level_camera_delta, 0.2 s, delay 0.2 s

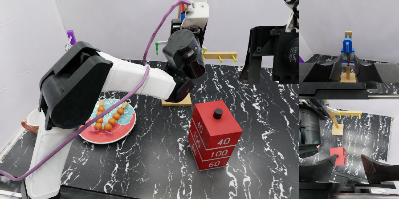R 245 246 343, -4 54 84, 100 1 5, 90. L 98 248 576, -1 -28 96, 100 -2 0, 40. Camera 552, -1 68 73, 100 2 0

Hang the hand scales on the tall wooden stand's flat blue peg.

R500500500500500500496 L500501500500500500489
